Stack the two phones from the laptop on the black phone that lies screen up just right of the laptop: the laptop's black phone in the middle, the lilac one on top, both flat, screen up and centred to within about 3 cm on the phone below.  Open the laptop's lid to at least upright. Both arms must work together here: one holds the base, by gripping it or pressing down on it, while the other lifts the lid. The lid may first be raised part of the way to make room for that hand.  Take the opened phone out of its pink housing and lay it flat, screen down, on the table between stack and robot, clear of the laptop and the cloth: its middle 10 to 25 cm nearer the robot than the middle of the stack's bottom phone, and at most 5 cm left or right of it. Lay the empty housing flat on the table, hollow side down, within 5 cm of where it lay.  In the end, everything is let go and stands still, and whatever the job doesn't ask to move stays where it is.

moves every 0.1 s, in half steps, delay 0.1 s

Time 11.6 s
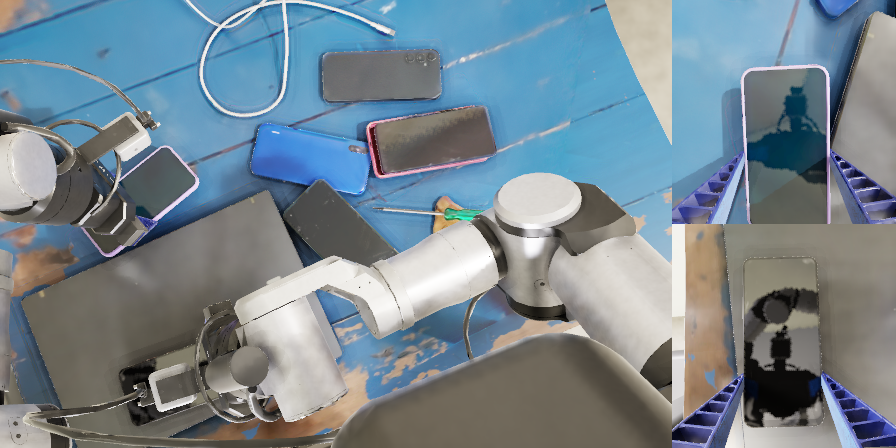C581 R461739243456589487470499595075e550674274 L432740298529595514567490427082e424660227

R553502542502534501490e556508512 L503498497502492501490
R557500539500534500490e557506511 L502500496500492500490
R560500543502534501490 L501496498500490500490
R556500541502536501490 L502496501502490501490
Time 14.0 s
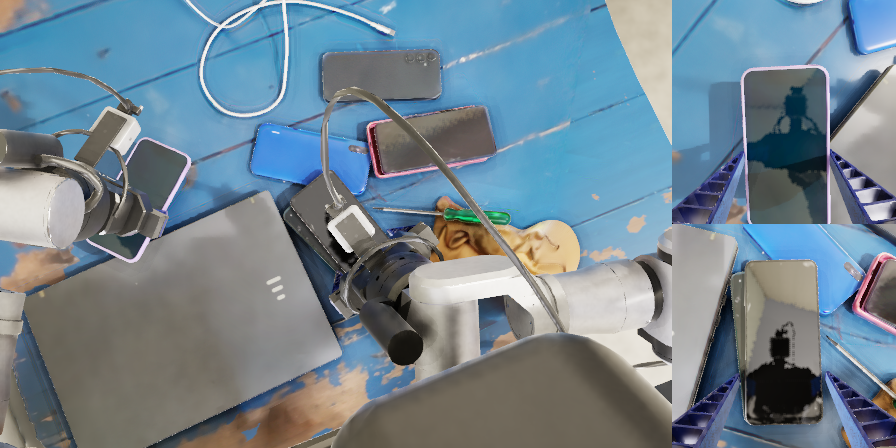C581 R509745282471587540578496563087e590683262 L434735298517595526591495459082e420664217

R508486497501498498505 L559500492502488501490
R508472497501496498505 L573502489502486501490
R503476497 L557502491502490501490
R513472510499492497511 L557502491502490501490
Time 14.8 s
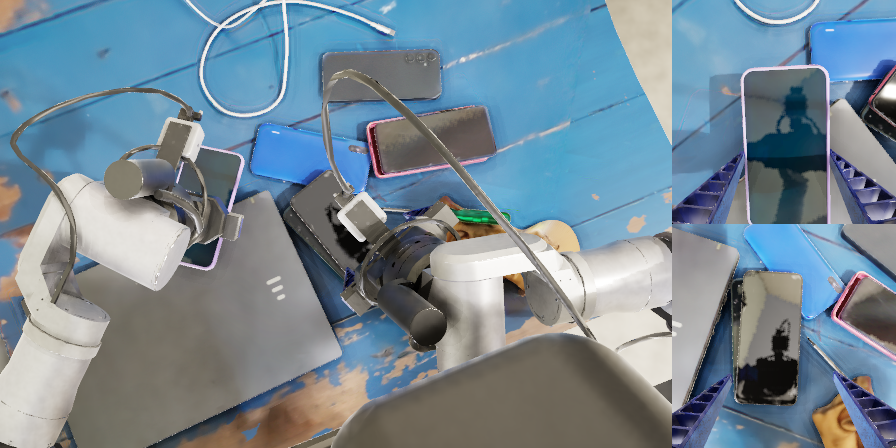C581 R513737284470588536571495570102e595678268 L455735295509595530598498479082e426671217

R531492543502492496500 L557502491501492498490
R529492542502490496500 L552500493500490500490
R540494547498484495500 L558502489501482503490
R531494543500492496500 L552500493503492499490
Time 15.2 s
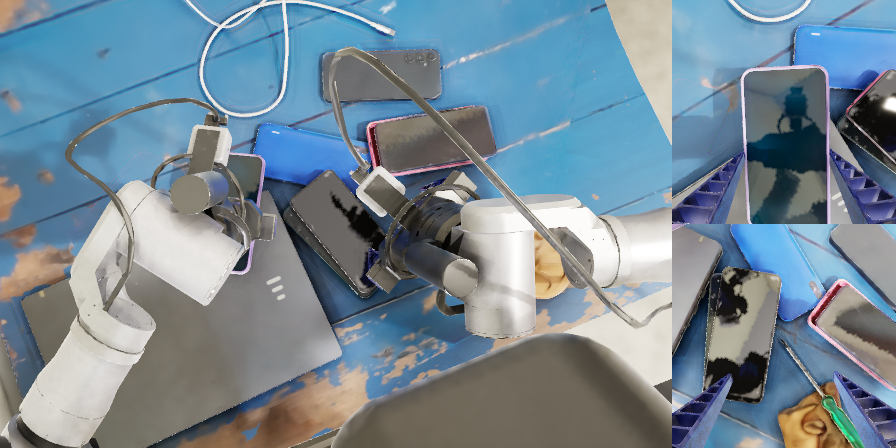C581 R520735292470590532563494577102e602671272 L466735293504595532599499490082e431675218

R530496540500492496500 L545500494503490499490
R538496546498484495500 L554500492502480501490
R548494559499484493500 L572500487500482500490e540512523
R543494555499484493500e527462508 L562500489502482501490e535506525
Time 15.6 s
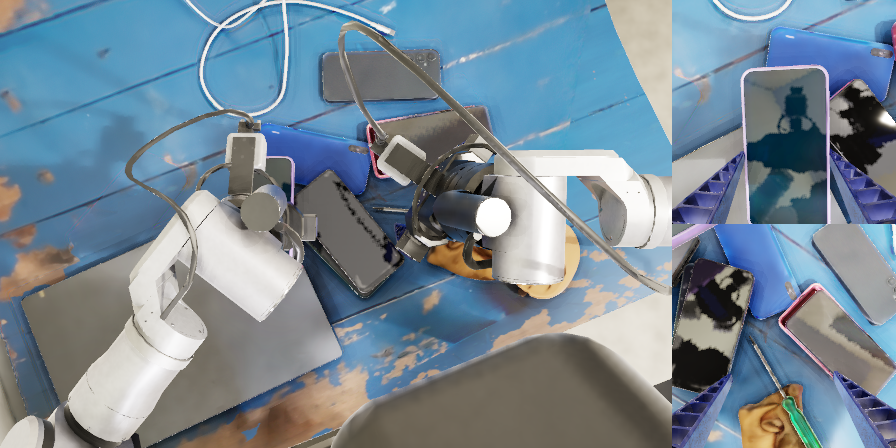C581 R527734301470591528554493584102e609662276 L477735292500594533600500501082e439679221

R541494554499484493500e522468506 L558498493503482503490
R541496550496486494500 L559500492502482501490
R539494549498486495500 L556500493502482501490
R536494545499484493500 L550502492501480503490e532492530
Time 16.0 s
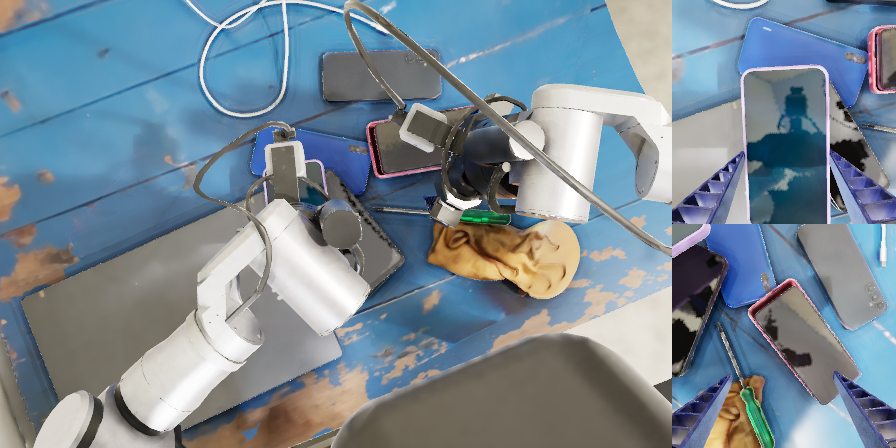C581 R535733310470593521542493590102e613654278 L488735290494594534599501515082e447680225

R534496542499484493500 L547500493501480503490e527486537
R532496541498484495500 L539498496503482503490
R531496538499484493500 L540500494502480501490
R529496537499484493500 L538502493501480503490e534488527
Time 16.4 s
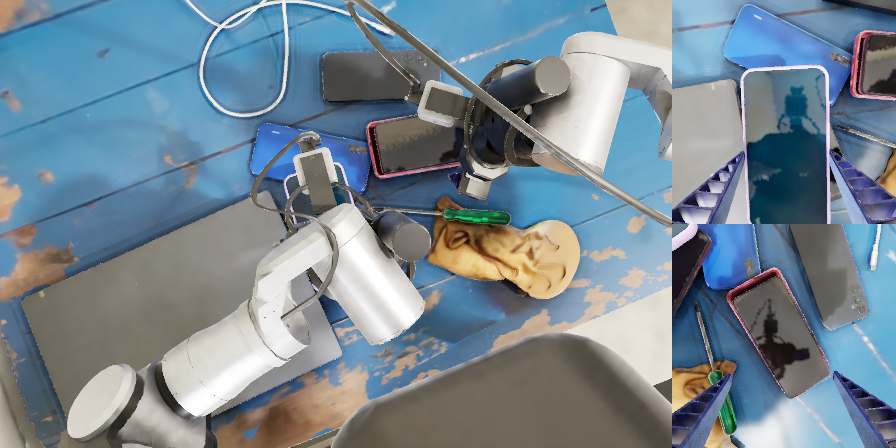C581 R541732318472595516529493596102e614649280 L498735289488593534595502530082e455679230

R528498530497484492500 L533502495501480503490e528482530
R529500529497486492500 L525502498503482503490
R524500524496484494500 L516512499501480503490
R523500522497484492500 L510518498501480503490e517488516
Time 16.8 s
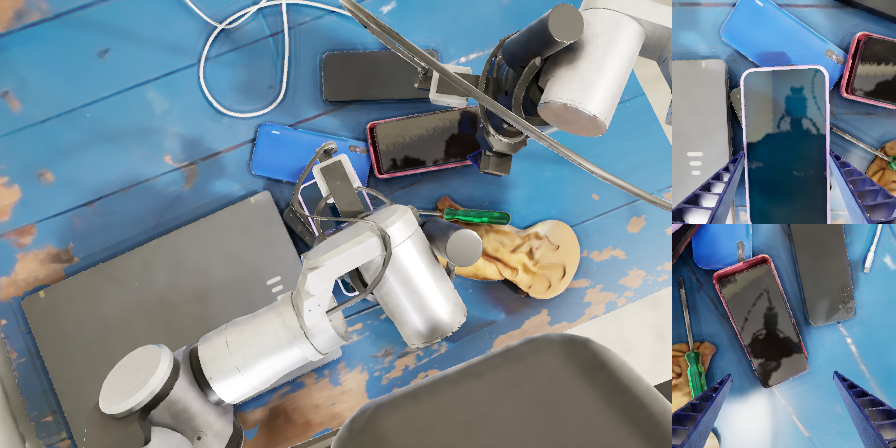C581 R545731324474596511515493599102e613646282 L504736288481593532590503544082e461677234

R516506514497484492500 L501520498501482503490e505484518
R503510503498486495500 L498516504503488503490
R502508501497490497500 L500512500502492501490
R500508500498490495500 L503510499e495484515
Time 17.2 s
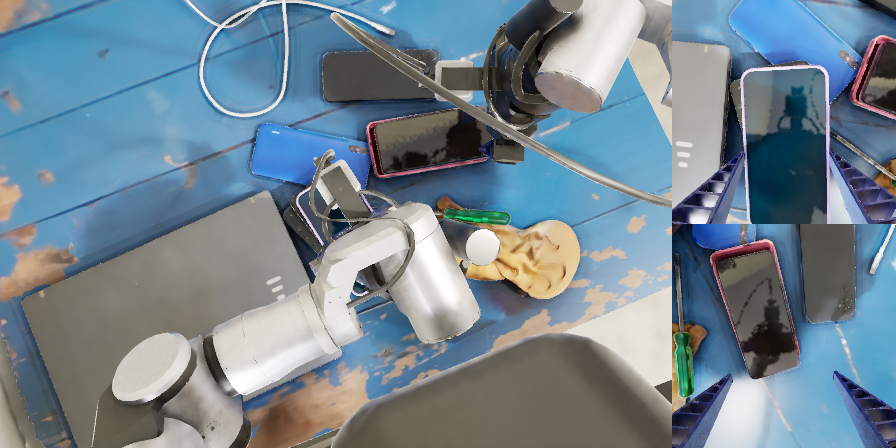C581 R547732326477597506503494600102e611646284 L504739288476592531584504554082e464675237

R497512497498488495500 L501512498500496500490e491478520
R498512495497488497500 L496506505
R501510498496488494500 L499508502
R499508497497484492500 L500508500
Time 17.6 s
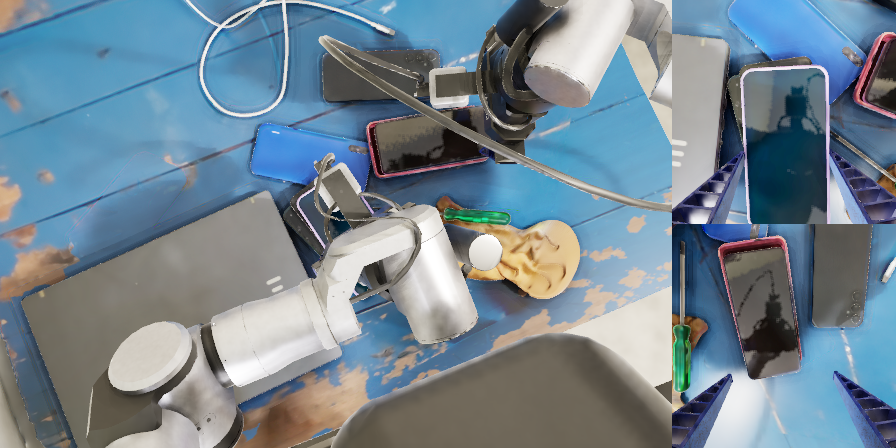C581 R547734326479598503494496600102e608647285 L504741287476592530583503555082e463673239

R497508497496482494500 L500506500e491476520
R500506496496482494500 L501506498e490470526
R501504498498492495500 L495500506
hold
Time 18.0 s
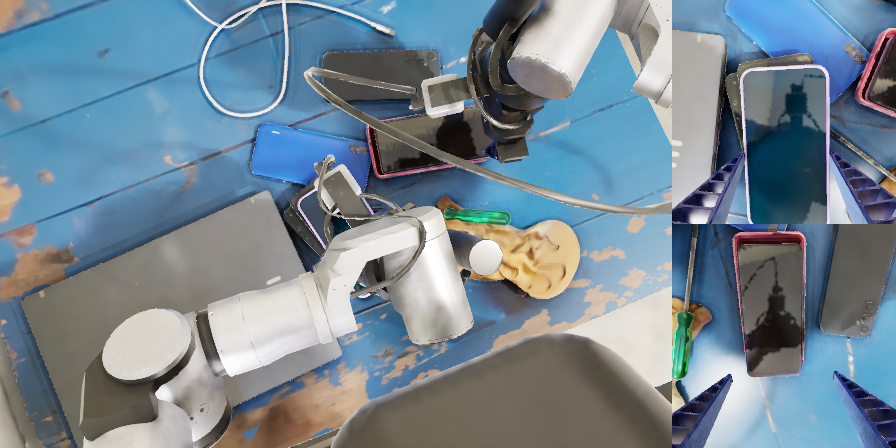C581 R546735325483599499482498598102e605648287 L505743287476592530583503556082e462670242

R504504500
R504502500
R503502499
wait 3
R501504498 L500500500500500500514
R501506498 L500500500500500500513
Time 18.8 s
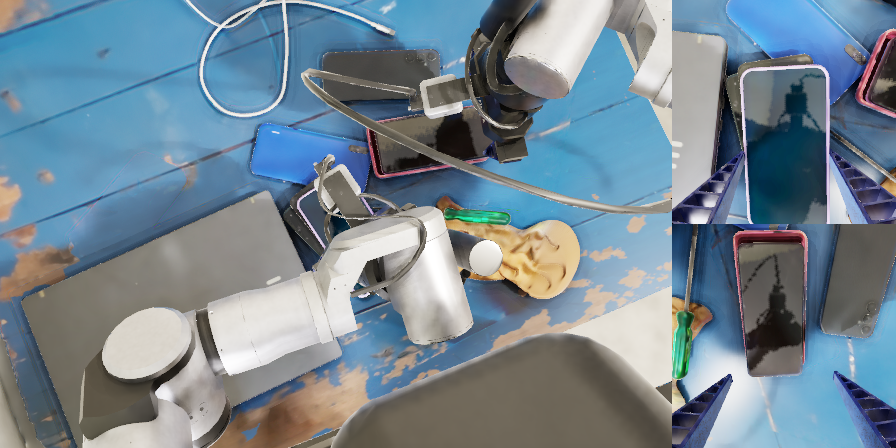C581 R546735325484599499482498598102e604648287 L504743287476592530583503556082e462669242

R502510496 L502498501500500500510
R500514496 L503498499e495474520
R501520494 L504480495500504500500e488464527
R501522494 L498462499502508501500
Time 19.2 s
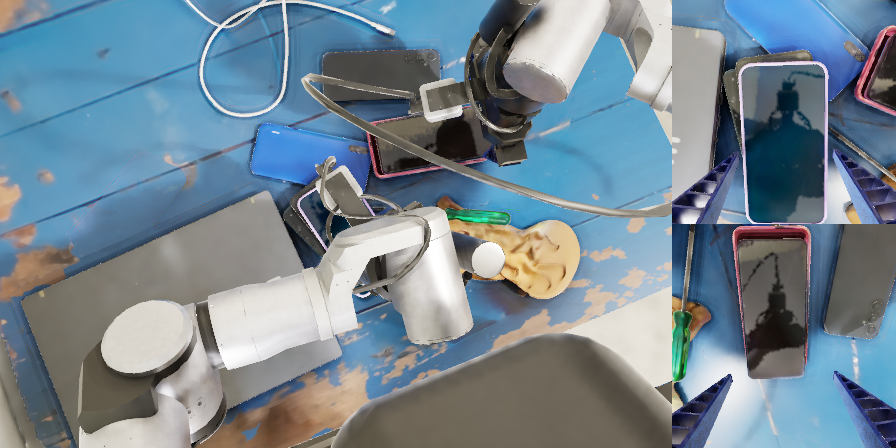C581 R547737325484599499482498598102e604649287 L505742287476592530583503556093e461667244

R501522494498502499500 L498450504501514498510
R499520493 L494444513503520499510
R500518496 L483454527503524499506e459446523
R500518496 L477468536503526499500e453444520
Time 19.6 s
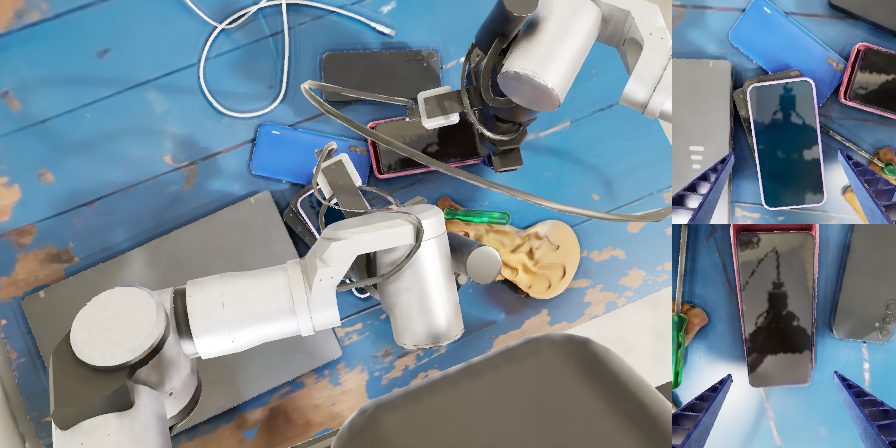C581 R547741324485599498482499598102e604651287 L504733289480592533589502546103e455661247

R500516496 L467474542504526500500
R500516496 L473480534503526499500
R499514497498500499494 L473480534503524499500
R498512499498500499494 L478480534503526499500
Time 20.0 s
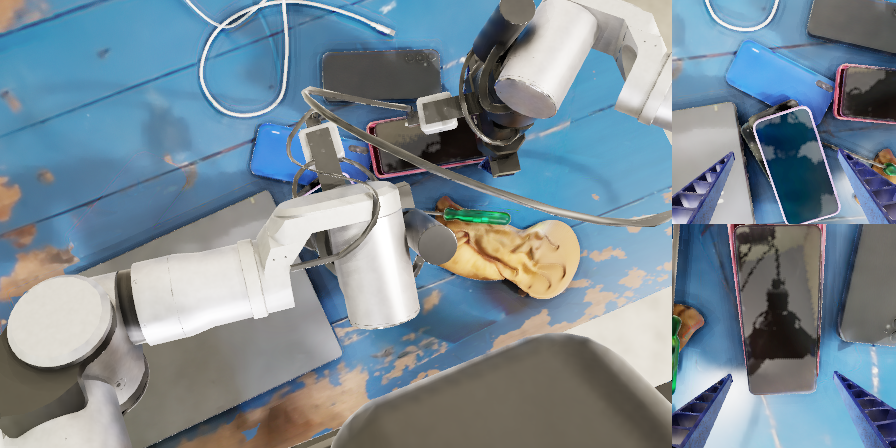C581 R547745323485599498483499598101e603652286 L497728297487591539596502528103e446652249

R497508501500500500493 L480482530503526499500
R497506501 L480484528503524499500
R498506499 L482486525503524499500
R500506500 L483486523503524499500
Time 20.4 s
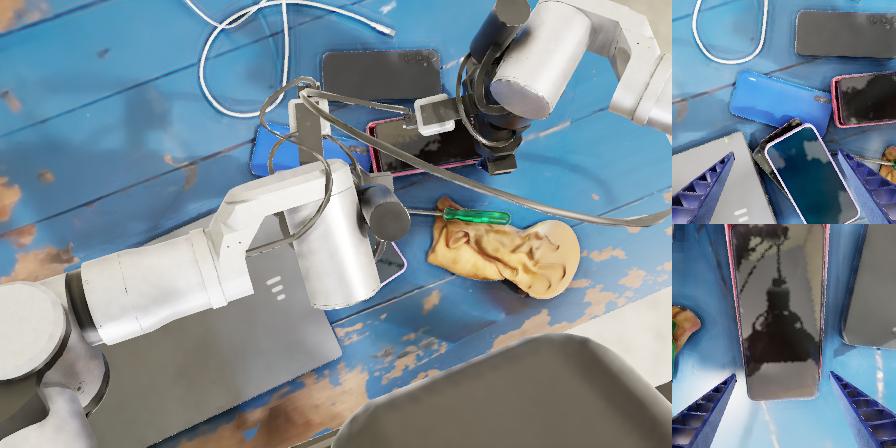C581 R546746323485599498483500598094e602653286 L493725303495591542600501509103e439648247

R500506500 L484486521503524499500
R498504499 L486486520502524496500
L492492512501514498500
R498500499499500502460 L492494512503512499500
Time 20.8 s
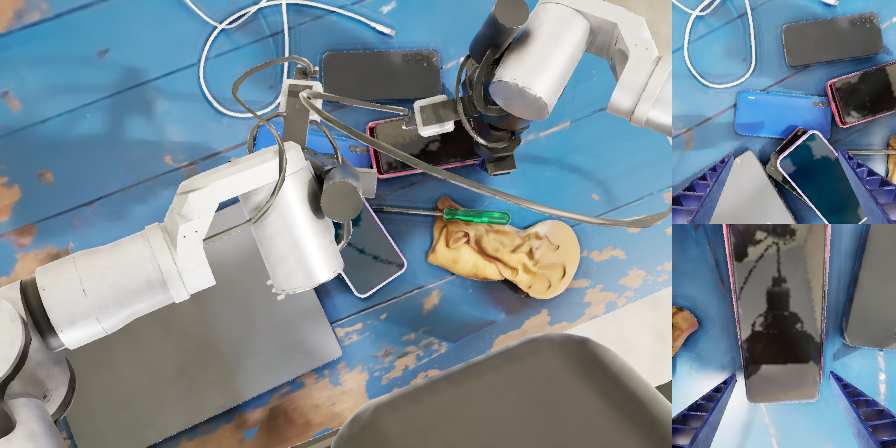C581 R546747323485599498483500598094e602654286 L490722307503590543600500492103e434645245

R500500500499500502460 L495494511503520499500
R500500500500500500460 L490494508500514500500
R500500500500500500460 L492496507500512500500
R500500500500500500460 L493494510503518499500e487504490
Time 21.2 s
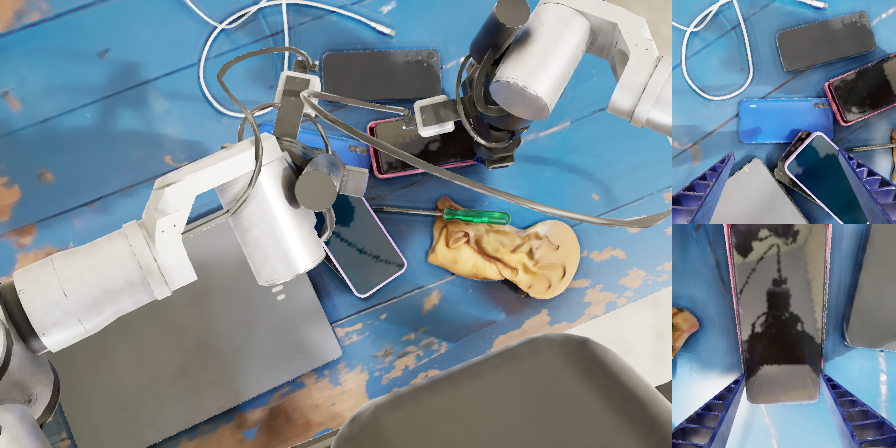C581 R546747323485599498483500598075e602654286 L489721309509590543598500480103e431643244

R500500500500500500460 L494496508503516499500e487504490
L496498505501516498500
L496498505501522498500
L493498506503522499500
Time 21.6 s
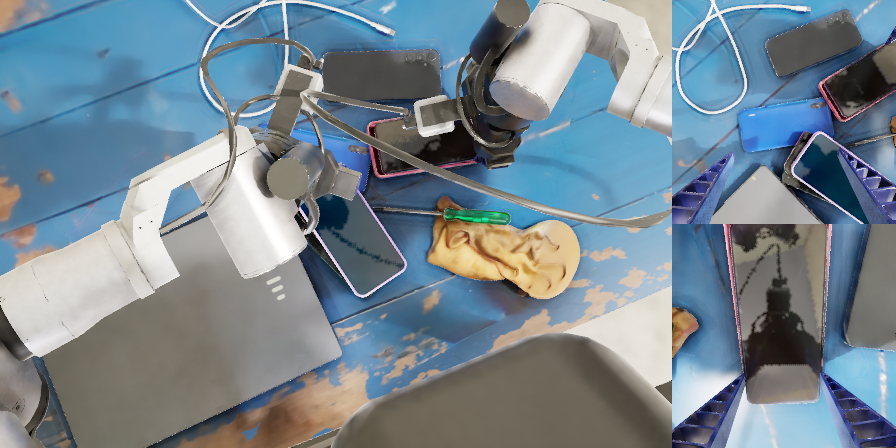C581 R546747323485599498483500598075e602654286 L488721311516589543594500466103e429643242

L497498503503524499500
L496502498500514500500
L494502499
hold
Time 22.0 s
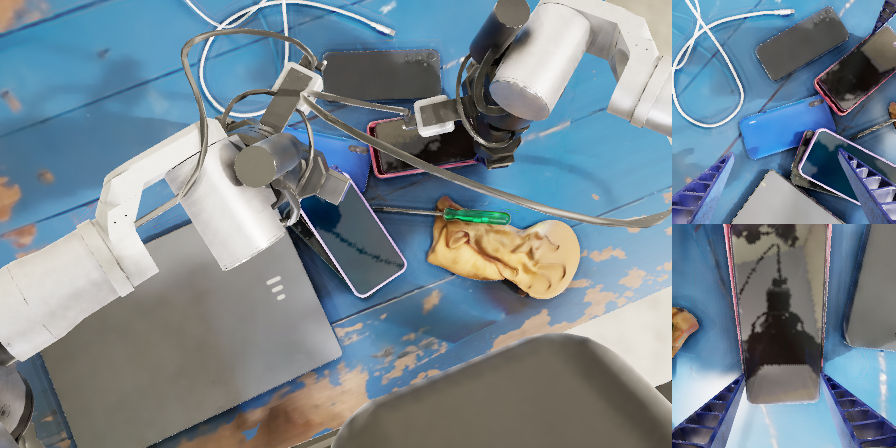C581 R546747323485599498483500598075e602654286 L487720311521588542589500454103e426642241

hold
R500492500 L501500498499498497500
R500484500 L503498499499498493500
R498466499497502503490 L506492501500496485500
R496454500495504506490 L507486503501496478500
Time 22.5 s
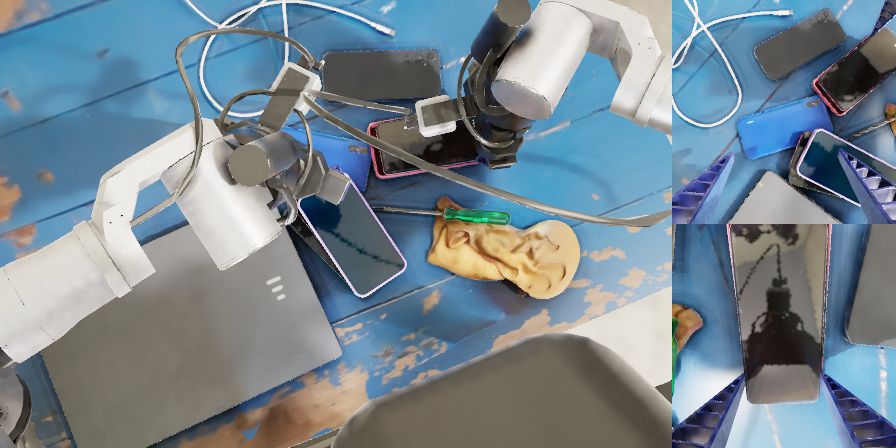C581 R547745322485599497483501599075e603653286 L488720311524588542589497455103e425642240

R496452498490512513490 L511482501501496474500
R495456491483518519490 L513482501501492470500
R500460491479520521490 L513482501501492470500
R502462492477520520490 L513482501501494470500
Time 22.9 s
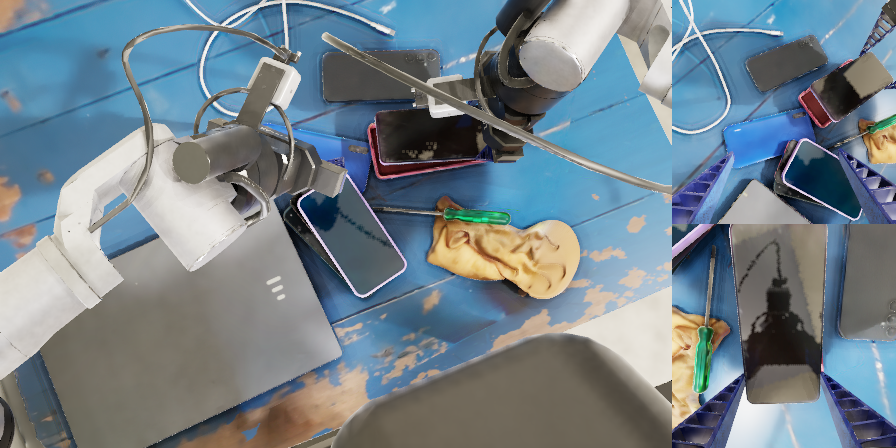C581 R545736320474596488492510599075e606649286 L490716312539581544589480459103e421644235

R501462494477522520490 L512480503501494470500
R501462494477522520490 L509482504501492470500
R499464493477522520490 L509480504501492470500
R494464495477524520490 L507482503499492469500
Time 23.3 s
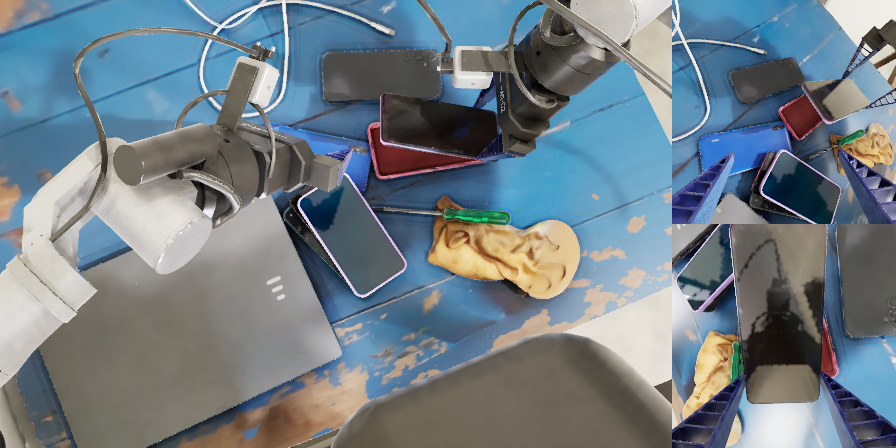C581 R545728317457587477504527596075e610648284 L493712312554570546584461462103e418647230

R489462495477522522490 L507482503501492470500e496536470
R489462495479522521490 L507482503500492471500e499540469
R485464495477522520490 L512482503499492469500
R485464493477522522490e504522486 L511480505501492470500
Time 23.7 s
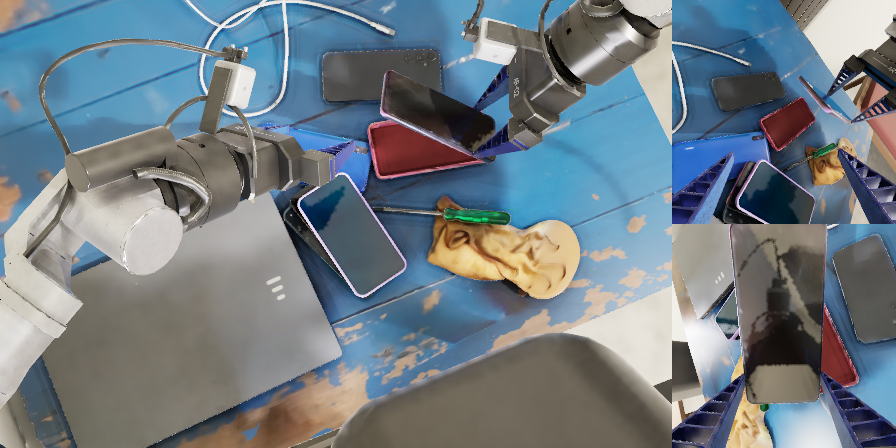C581 R542721316440575472513544589075e612649282 L495708313566557549575443466103e417654224

R471454496479520521490e502522486 L509482504501492470500
R461444493480520519490 L509482504501492470500
R469458497490512513490 L505490504499494482500
R469464497491508511490 L505490504499496482500
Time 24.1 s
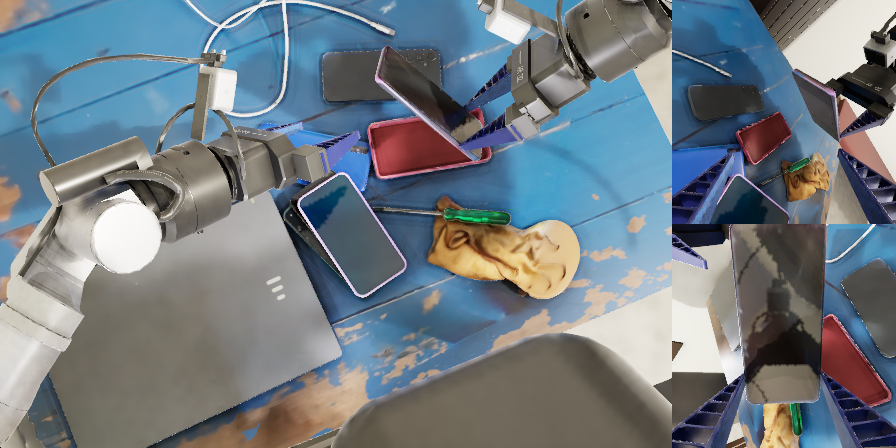C581 R536711314426561471518559579075e613652279 L497704313574543552563429469103e419661219

R455452497485512513490 L509482504500494476500
R459458499490510513490 L504492502498494481500
R465468499490510513490 L505488502500494480500
R465472499484514517490 L509482504502494472500
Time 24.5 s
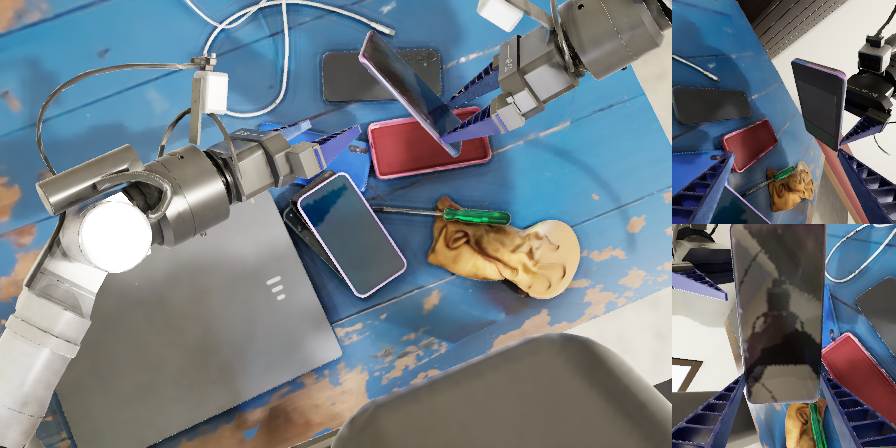C581 R529704314420553472519567572075e613653279 L499701314577532555554421470103e422667216

R464474501483516519490 L508484502499494469500
R470478504483518519490 L506482505499492469500
R474480504483516519490 L506482505501492470500
R475482502481516518490 L509484504499492469500
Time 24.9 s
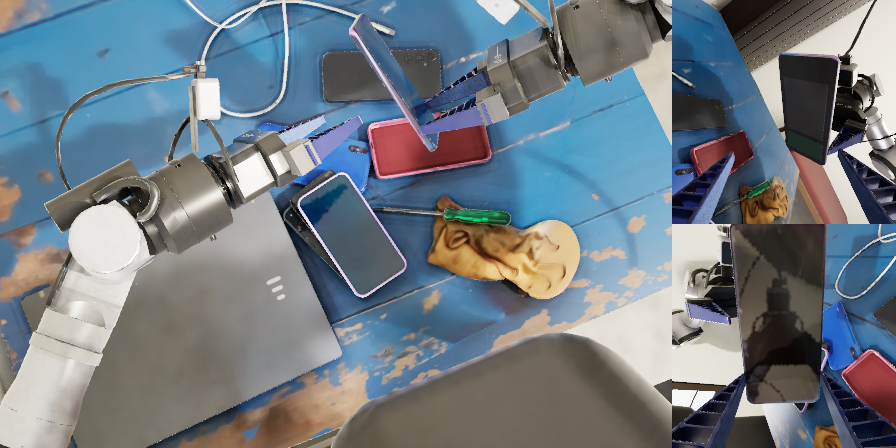C581 R523699314411539476517578560075e612657277 L501697314580515558537412471103e428675213

R479484503481518518490 L507486508499492469500
R481484502481518518490 L509488509499492469500
R484486501484516517490 L508494510500492471500
R487488500487512514490 L508498510500494476500
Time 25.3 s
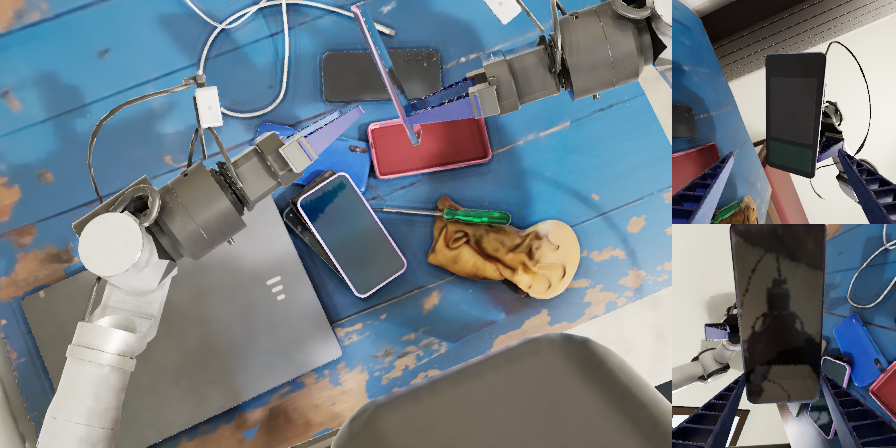C581 R519696314405525483514587547075e612662273 L504694316578497562518406472103e437682211

R489490499488510512490e494524480 L506498511498496479500
R491490500490510513490e494526480 L504498511499496482500
R496492500490510513490 L505498509499494484500
R495492502488510512490 L505500509499496484500
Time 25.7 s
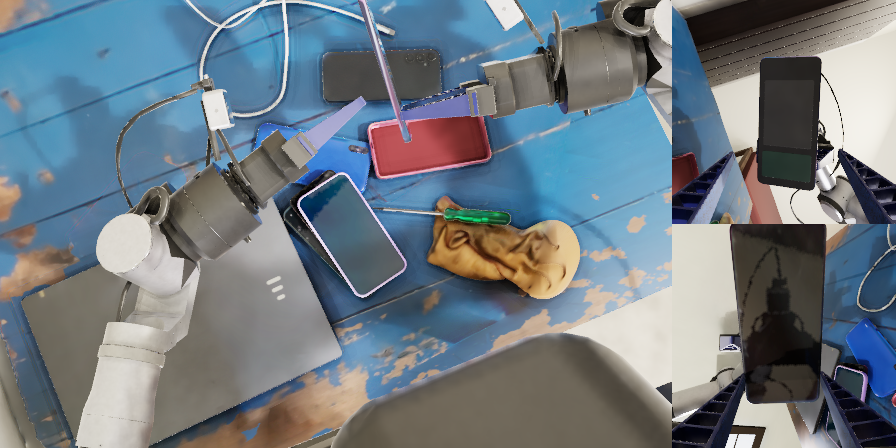C581 R517695314402515489510592538075e612667268 L506693318575486564505404473103e444685212

R495492502484514515490 L504500506500496487500
R495492502483518519490 L501500507501496489500
R496496500491510511490 L499498502501498494500
R498494499
